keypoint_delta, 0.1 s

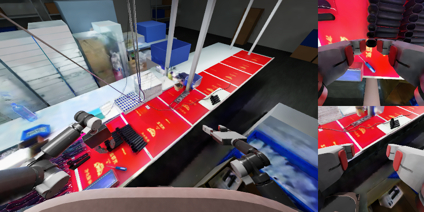R 419 738 463, 1 65 76, 100 1 -2, 106. L -394 852 340, 0 100 0, 76 0 65, 30. Base. Camera 940, 0 73 69, 100 0 0

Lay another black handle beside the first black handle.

R500500500496500500505500500 L500490498496500497503500503 B500500500
